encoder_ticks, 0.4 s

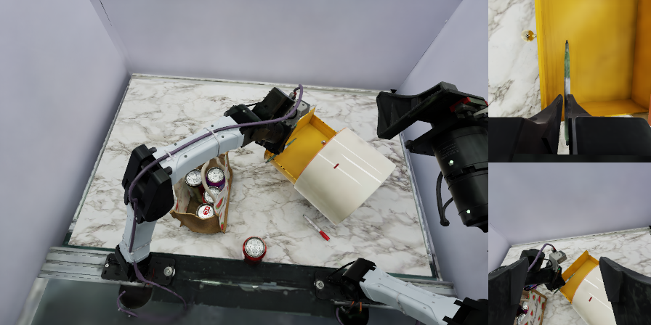R joints 45 56 105 -47 39 14, 218 -235 542, 99 10 2, 10 -96 -28, 90. L joints -45 118 109 -40 5 -8, 358 -84 166, 39 -52 -76, -68 -72 15, 7. Camera -83 5 855, 48 2 -88, 8 -100 2
2564,2681,3247,1513,2496,2213,90,1534,3394,3287,1592,2104,1962,7

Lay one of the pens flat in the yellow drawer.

2564,2681,3247,1513,2496,2213,90,1510,3587,3633,1442,2094,1923,0
